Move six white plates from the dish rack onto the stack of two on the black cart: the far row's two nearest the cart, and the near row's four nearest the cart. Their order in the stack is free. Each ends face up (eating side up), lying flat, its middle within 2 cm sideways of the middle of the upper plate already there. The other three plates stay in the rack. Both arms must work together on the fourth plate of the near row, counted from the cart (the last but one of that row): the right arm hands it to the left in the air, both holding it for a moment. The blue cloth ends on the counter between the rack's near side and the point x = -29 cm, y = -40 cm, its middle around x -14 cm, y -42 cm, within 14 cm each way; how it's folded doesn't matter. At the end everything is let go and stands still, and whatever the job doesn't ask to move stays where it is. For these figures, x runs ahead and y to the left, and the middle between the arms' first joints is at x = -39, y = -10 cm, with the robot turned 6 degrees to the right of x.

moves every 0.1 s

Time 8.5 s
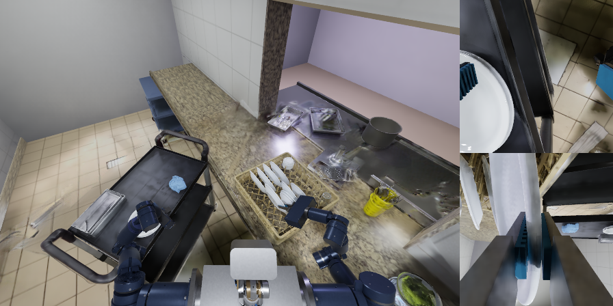C546 R565731383443561556435508425008e627750330 L410756376502596528577517438092e370733331

R497492498501500500493
R499497500
hold
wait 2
R498499500502498499493e501501499
R492497501505495497493e501498501
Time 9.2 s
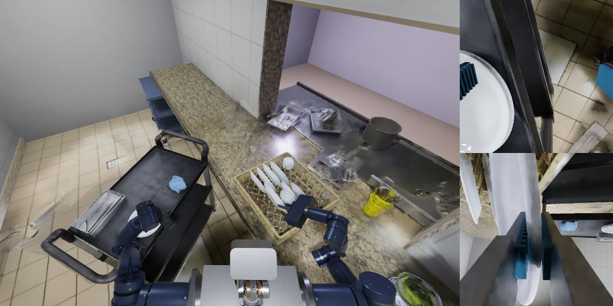C546 R563728383442559556437511423008e626748332 L410756376502596528577517438092e370733331

R485495502509491493493e501494505
R479492503513486490493e501490508
R474491504516483487493e502487510
R470492503517482485493e502485512
R468493503519480484493e502483512
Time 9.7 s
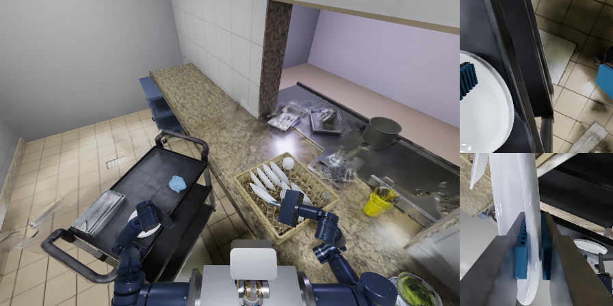C546 R549725384439558554469545417008e627742337 L410756376502596528577517438092e370733331

R469495503520479484493e502484511
R469497502520480484493e502483510
R470498502519481484493e502482511
R475501502517483485493e501484509
R478502502516484487493e502486507
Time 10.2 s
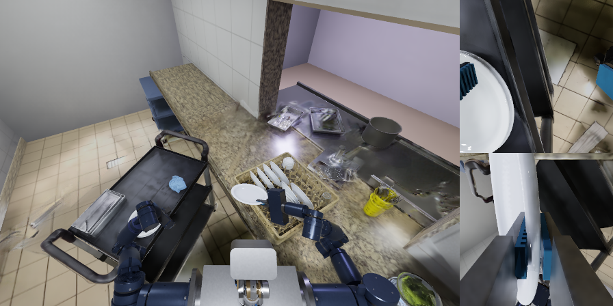C546 R534724385436557552516575436008e627734342 L410756376502596528577517438092e370733331

R482503502513487489493e502489505
R488502501510491492493e501491504
R493501501506495496493e501496502
R497500501e500499501
R500500500
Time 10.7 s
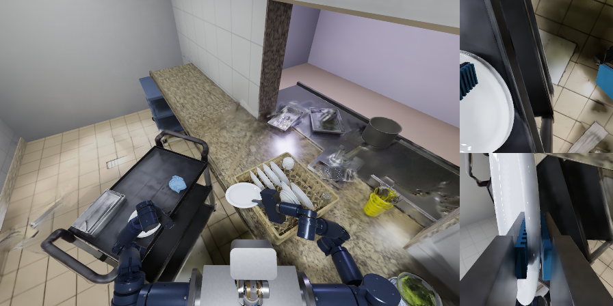C546 R529725385436557551531580449008e628730344 L410756376502596528577517438092e371733331

hold
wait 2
L504500502501502500500e502501502
L516499507502507500500e509503506
L532498512504514500500e519505512
L548495516508521500500e529508516
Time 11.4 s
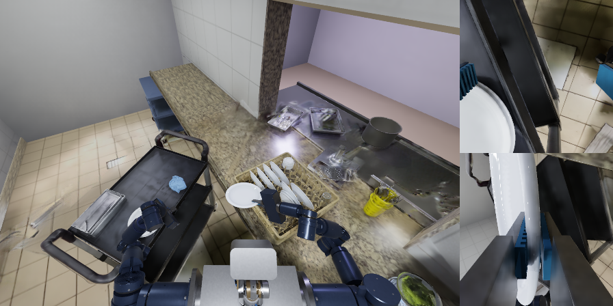C546 R529725385436557551531580449008e628730344 L420755380506595532565521427092e377734335

L563490517511525500500e538508519
L574484516513529500500e545506521
L583477514516532501500e551504521
L588470508519532501500e555501519
L588463502521532501500e555497516
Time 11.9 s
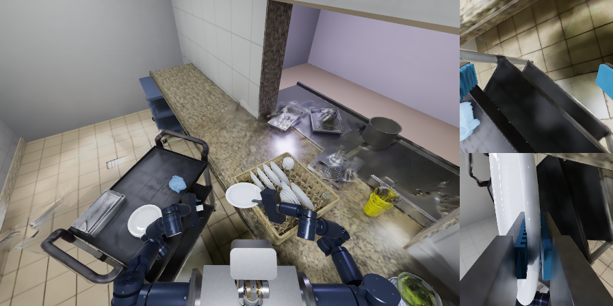C546 R529725385436557551531580449008e628730344 L457746386525584547522543412092e399737344

L585458495522531502500e554494513
L580455488522528501500e553491510
L570455484521524500500e548490506
L555460483518519500500e539490503
L540469484514514500500e530491502
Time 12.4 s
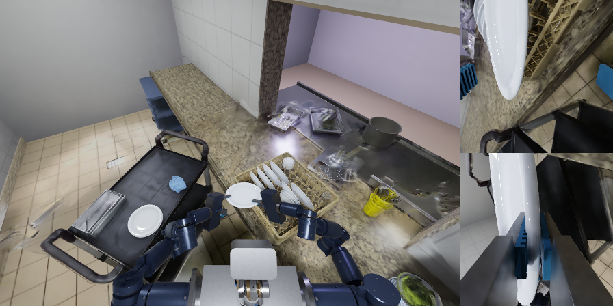C546 R529725385436557551531580449008e628730344 L498722379552562558479576438092e425733348

L523482490508508500500e517494501
L509493496502503500500e507497500
L501498499
hold
hold
hold
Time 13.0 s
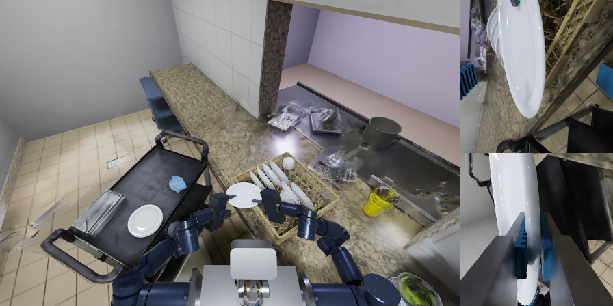C546 R529725385436557551531580449008e628731344 L503718377555559559477578443092e430732348

L500504499501498500460
L500507497502497500460
Re487511496 L503507502501498500460
Re484514495 L506507508500499500476e510513491
L507507509500500500490e513515488
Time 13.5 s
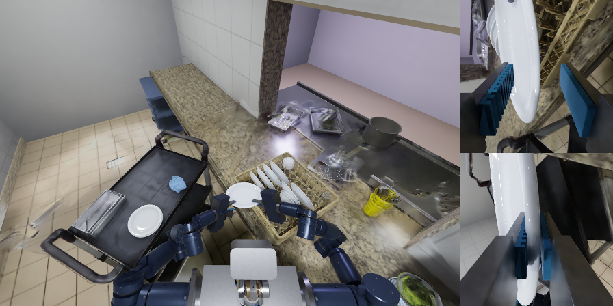C546 R529725385436557551531580449008e625733343 L504721379553558561478580444034e432735346

L508507509
L508506509
Re482514494 L507506508e509510491
Re480514494 L504504505e513511489
L504503504
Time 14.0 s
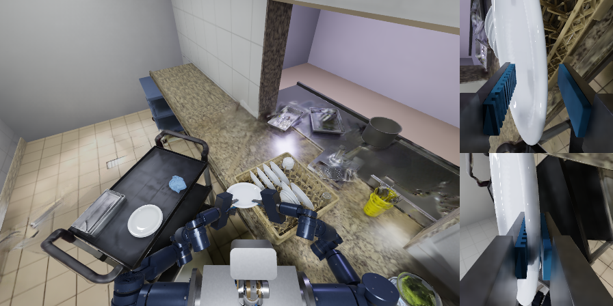C546 R529725385436557551531580449008e621736341 L508724383553558561478579444032e435740342

L505504505
L503502503500500500468
Re489507496 L500500501500500500468e505503496
Re491506497 L500500500500500500486e505503496
L500501500500500499493
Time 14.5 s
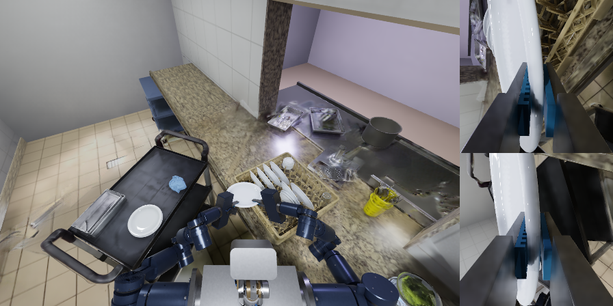C546 R530725386436557552530581449008e619737341 L509725384554558561478579444007e437741340

L500500500500500500493
L500499500500500500493
R500500500500500500533
R500500500500500500533
R500500500500500500519
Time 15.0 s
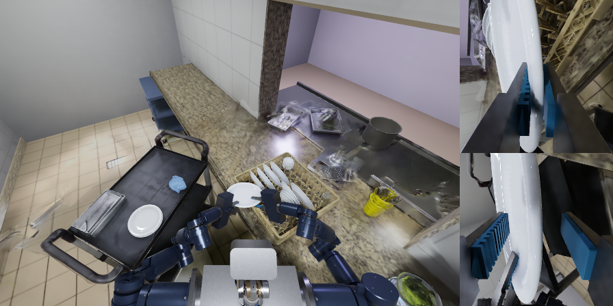C546 R529725385436557551530581449040e619737341 L509725384553559561478579443007e437741340

hold
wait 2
R504496497 L497497496
R508493494 L494493493
R509492493 L493492492
R509493493e492502499 L493492491e509497499
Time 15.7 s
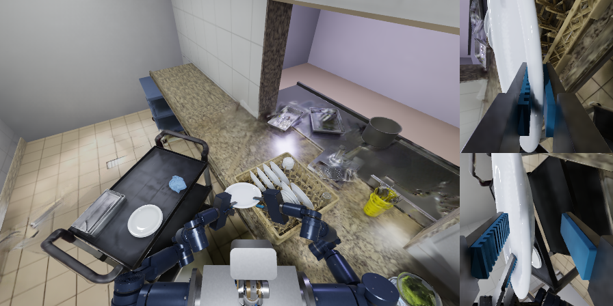C546 R532722383436556552530581450040e619737341 L506723381553559561478579443007e438740341

R509492493e489503499 L493492491e510497499
R507492492 L493492492
R506495495 L495494494
R502498498 L499497497
Re495502499
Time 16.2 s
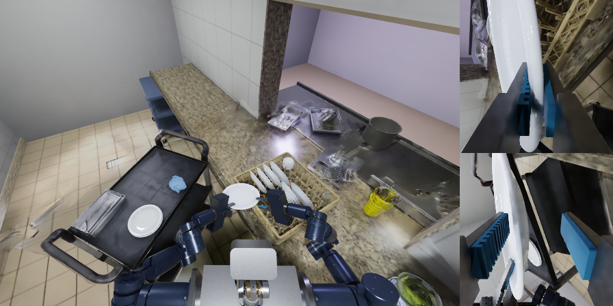C546 R535719381436556552530581450040e617737341 L503720378553559561478579443007e440738341

Re495502499
hold
hold
hold
L496502504499498500493e499501500
L486507513498492500493e496504498
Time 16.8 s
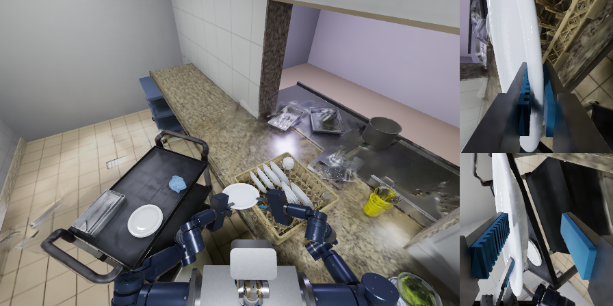C546 R535719381435556551530581450040e616737341 L503720378553559561478579443007e440738341

L472513524497485499493e492509496
L456520533496479499493e488514494
L442528536495473500493e485517492
L428533536494468501493e483519490
L417536530495466502493e481520488
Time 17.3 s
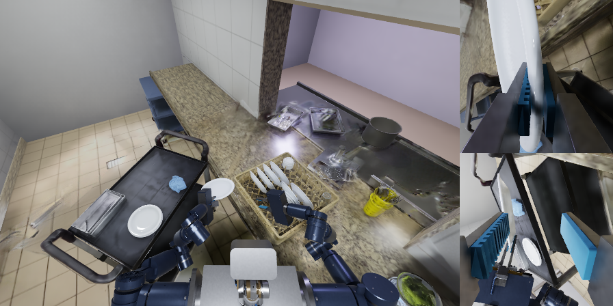C546 R535719380435556551530581449040e616737341 L472734397518565574511574433007e433747337

L406538521496463503493e478521485
L400538509496461505493e478521484
L398535497497461507493e478520483
L399529486499462509493e477519481
L406523475500465510493e478517481
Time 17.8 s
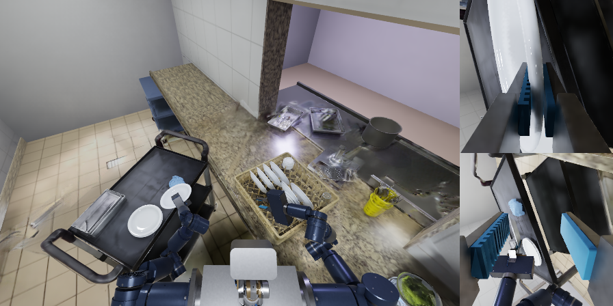C546 R535719381435556551530581449040e616737341 L418752398458566562546575452007e421757328

L415516468501468511493e480515481
L425509465501470512493e482512483
L441504466501475511493e485509485
L455500470502481510493e487508487
L468499476502487507493e490506489
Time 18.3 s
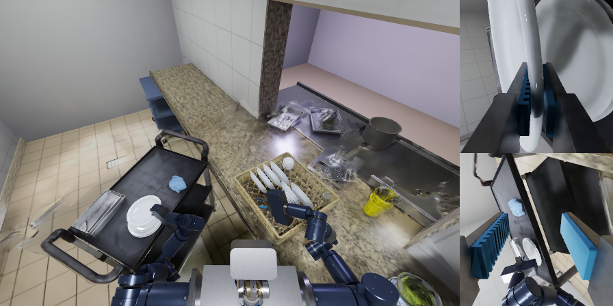C546 R535719380435556551530581449040e616737341 L385755382423552536547585477007e413763320

L483499486501493504493e494503494
L494500495500497502493e498501498
hold
hold
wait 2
R502501501498501500500e501499500
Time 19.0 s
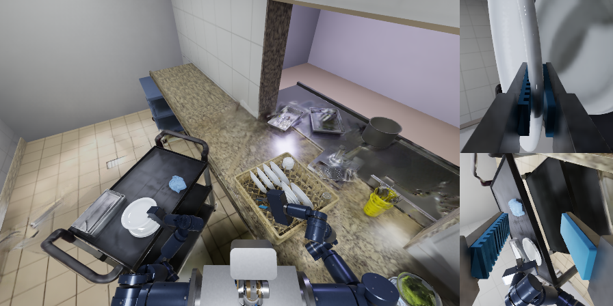C546 R535719381436557551530581449040e616737341 L382755379420550532545587480007e411764319

R508503504495504501500e503499501
R515506507491508502500e505499501
R522509509487512503500e508499501
R528511510484515505500e510498501
R533513511482517506500e512498501
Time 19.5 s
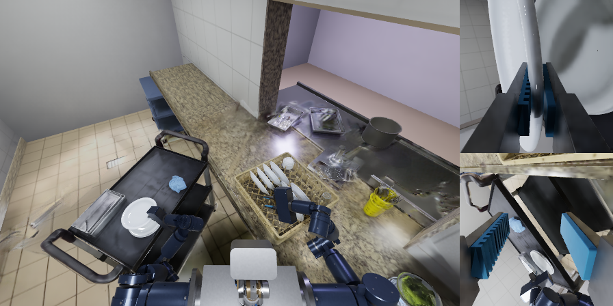C546 R546724385442564550512567427040e620736342 L382755379420550532545587480007e411764319

R537514510480519506500e513497502
R540513508478522506500e513495502
R541512506478523507500e513494502
R542511503478523507500e515495501
R542510500478524507500e515495501
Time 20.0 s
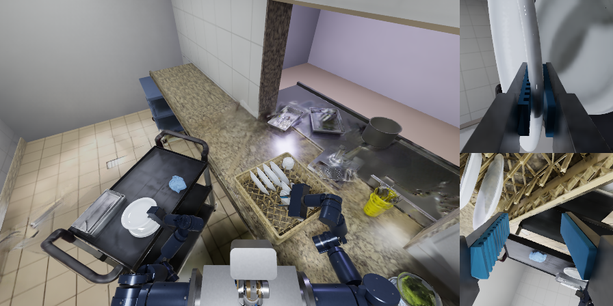C546 R566730389452576543473534410040e626735342 L382755379420550532545587480007e411764319

R540509498479523507500e514495501
R538507496480522506500e513496501
R534505494482521506500e512495501
R530504493484519505500e511497500
R526503493486516504500e509497500
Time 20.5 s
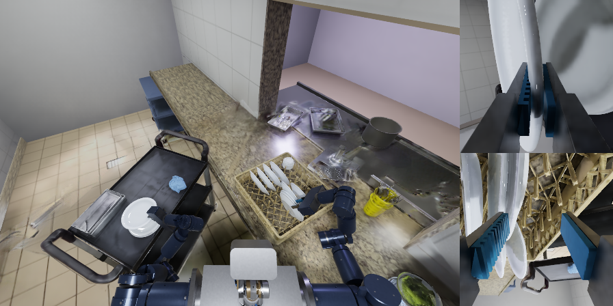C546 R587734386459586531433494426040e633732343 L382755379420550532545587480007e411764319

R521502494489513504500e508498499
R514501495493509503500e506499499
R508501497496505501500e503499500
R503500499e501499500
hold
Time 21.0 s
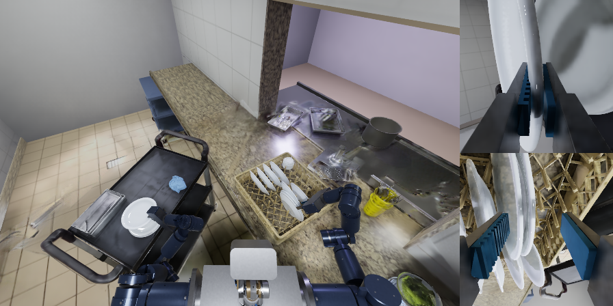C546 R593735384460587527425485436040e636732342 L382755379420550532545587480007e411764318

hold
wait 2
R498506502 L500505500
R497511505 L499510500
R497512505e516503492 L499511500e514509485
R496512505e520501492 L499511500e519510483
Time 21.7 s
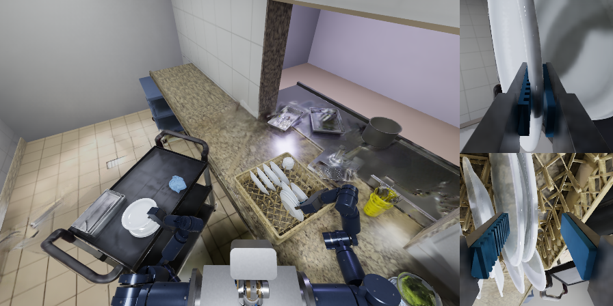C546 R592739386460587527424485436040e639733341 L381758379419550533545587480007e414766315

R497513505 L500512499
R498511504 L499510499
R497511504499499500500 L499510500
R496512505e508502495 L499511500e513506487
R496512505e508502495 L499511499e515506486
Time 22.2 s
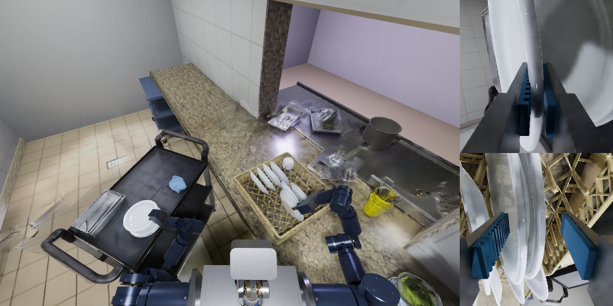C546 R590745389459587526425484436040e642735338 L381764379420550533545587480007e417769309

R498512505 L499512499
R497512505 L499512500
R497511504 L499510500
R497509503 L499508500
R497508503 L499508500
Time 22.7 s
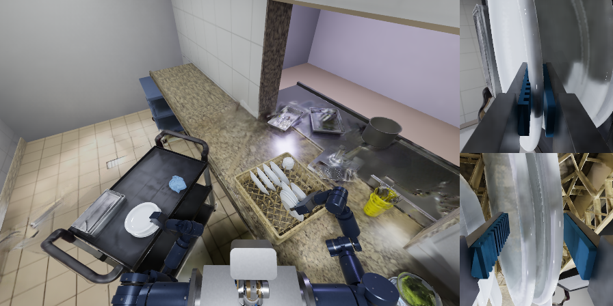C546 R588750391459587526425484436040e642738336 L380769379420550532546587480007e418770304

R499504502500500500460 L500505500500500499519e505501496
R500501501500500500460 L500501499500500499519e505501498
R500500500500500500478 L500500499500500500508
R500500500500500500481
R500500500500500500481
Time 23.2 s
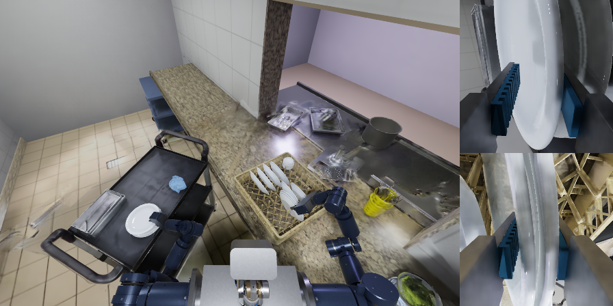C546 R588751391459587526425484436020e642738336 L380770379420550533546586481026e420771304

R500500500500500500481
R499494499 L501500500499500497500
R498488498501500501490 L501500500498500495500
R498486498502499501490 L501499500498500494500
R497486498 L502499499498500494500
R497486498502499501490 L502500499498500495500
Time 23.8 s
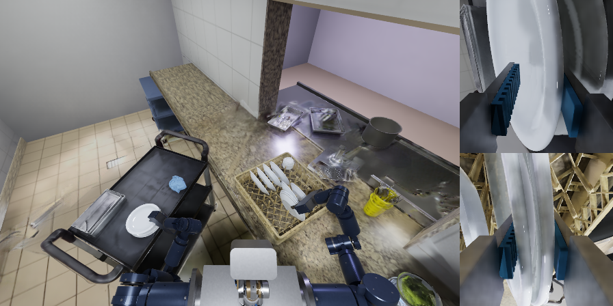C546 R588747390459587527425485435019e642736337 L381770379424557531553582477026e421770307

R497485498503499502490 L502500500498500495500
R498490498 L501500500498500496500e512497505
R498490498 L506497498499500497500e516497503
R497487498501500501490 L511495496499500497500
R497485498502500501490 L512495496499500497500
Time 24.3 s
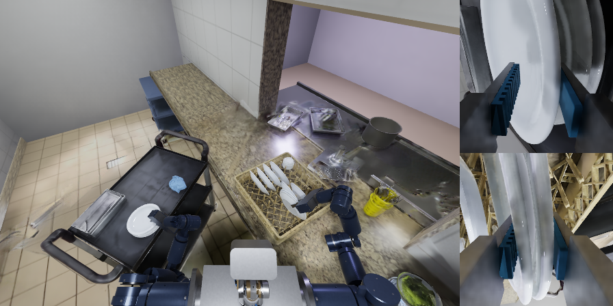C546 R586739389457585529426485434019e641733339 L384768378429564529559577475026e427768309

R497486498502499501490 L512495496
R497487498502499501483 L511495495499500498500e519496501
R497488498502500501483 L510495496e520496501
R498489499502500501483 L510496497500499498500
R499494499e506494501 L505498498
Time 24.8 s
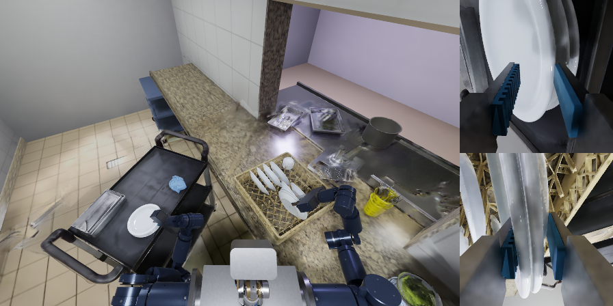C546 R585734388455584532427486433017e641730341 L389766376431567528561575474026e434766311

R498492499e506492502 L504495498500500499534
R498487498501499501490 L505492498500500500534
R497485498 L505491498500500500516
R497486498502499501490 L506490498e513495503
R497486498 L506490498e514495502
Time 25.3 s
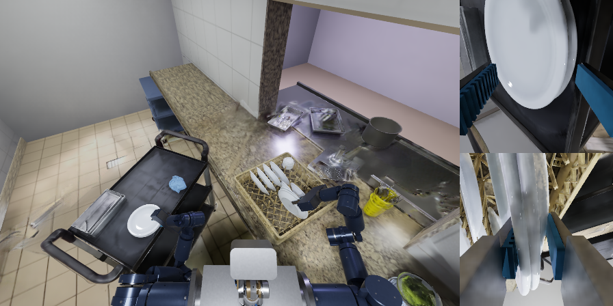C546 R584728387454583533427486433017e642726343 L391762375431567528562574474060e437764312

R498486498502500501490 L506491498
R498490499 L504494499
R499496499 L501498500
Re505498499
Re505498499
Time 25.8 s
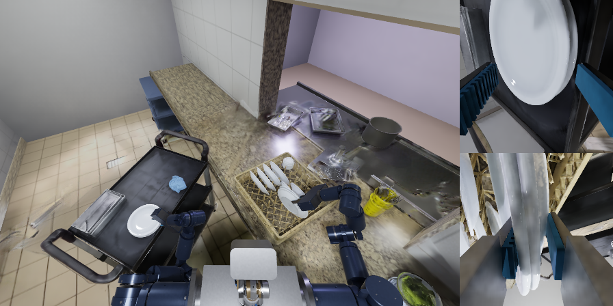C546 R583724386453582533428487432017e642724344 L393759374431567528562574474060e439763314

hold
hold
hold
R499499501501499500490e500500500
R496499501502496500490e500501500
R493499500504494499490e499502500
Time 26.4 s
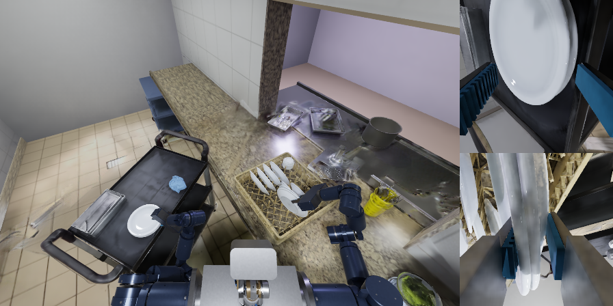C546 R582724386452581534430489429017e642724344 L393759374431567528562574474060e439763314

R489499500506491499490e497503500
R485498501508487499490e496504500
R483498501510485498490e496504500
R480497500511484498490e495504500
R479496500512483498490e494505500
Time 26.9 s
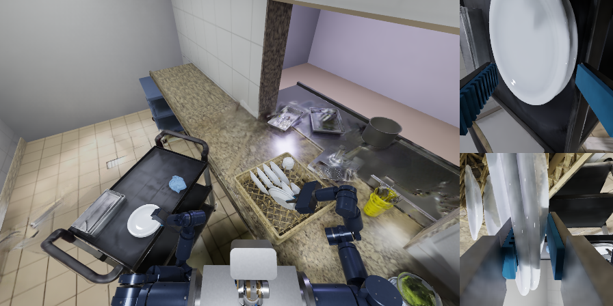C546 R573722387446577534452505412017e640726344 L393759374431567528562574474060e439763314

R477496500514481498490e494506499
R475495499515480499490e494506499
R475495498516481498490e494506499
R475494497517481498490e493506499
R475493497517480498490e492506499
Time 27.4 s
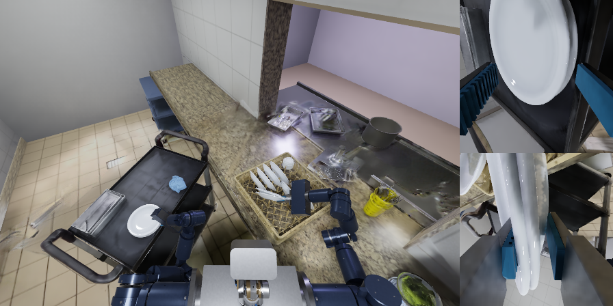C546 R562720386436569534484531406017e637728344 L393759374431567528562574474060e439763314

R475493497518480498490e493505499
R476492496518482499490e494506499
R478492495517483499490e493506499
R478492495517484499490e493506499
R479493495517485499490e494505499
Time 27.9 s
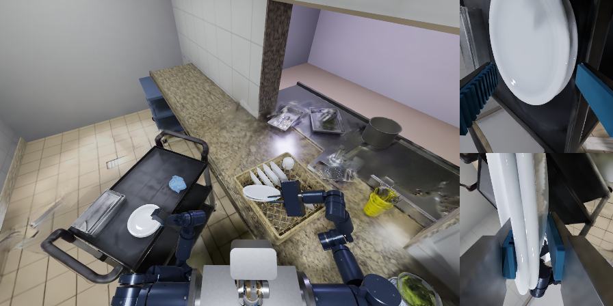C546 R548715383426559532518564425017e633731343 L393759374431567528562574474060e439763314

R482493496515487499490e495505498
R485493496513489500490e495504499
R487494496512490500490e496504498
R489495497510492500490e497503499
R492497498507495500490e498502499
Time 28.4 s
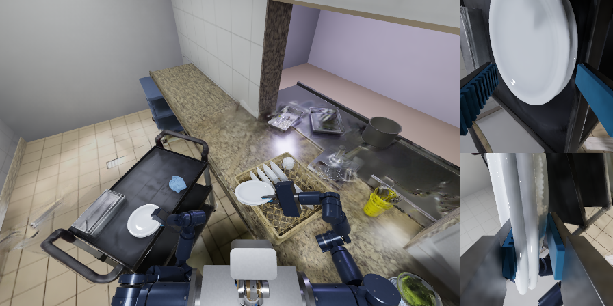C546 R541712381420553530531578446017e631733343 L393759374431567528562574474060e439763314

R496498498504497500490e499502499
R498499499e499501500
hold
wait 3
L502499502500501499500e500499501
L509498510502504498500e501498504
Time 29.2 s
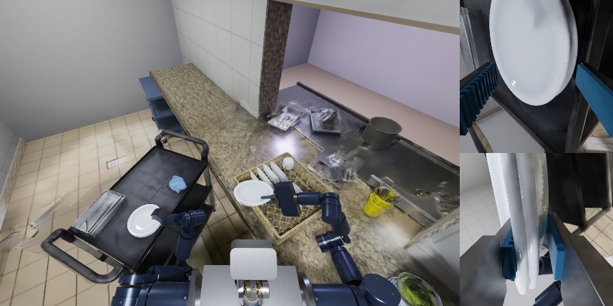C546 R540712381420552530532579448017e630733343 L394759375432567529562574474060e439762315

L519495520504508495500e502496507
L530492529505512493500e503492512
L540487536506516492500e503490515
L550482539507520490500e504488517
L560475540508523490500e505485519
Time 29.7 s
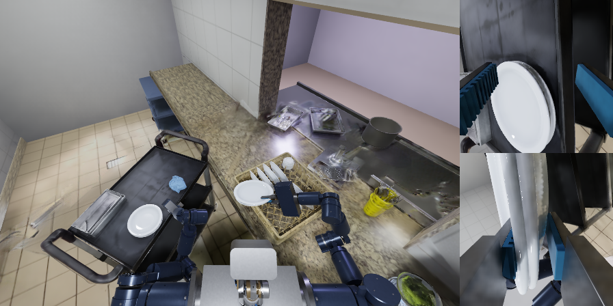C546 R540712381420552530532579448017e630733343 L415752393455572553563568462060e441757322

L569469538509525490500e506483520
L576463532509527490500e506481520
L582458524509529492500e506479521
L586456513508531494500e506478520
L588454501508532495500e507477520
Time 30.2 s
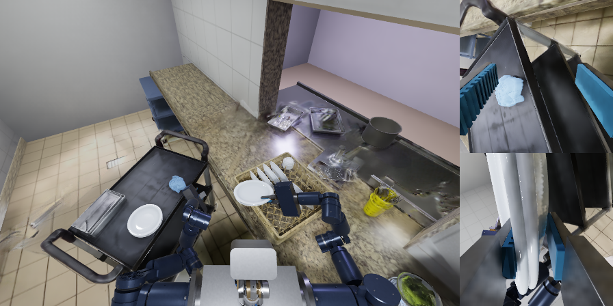C546 R540712381420552530532579448017e630733343 L459731404503565576547566442060e444747332

L586455490508532497500e507476518
L579459479507530499500e506477516
L573464470506529501500e506476515
L565470464506528503500e506477513
L556476461506525504500e505479511
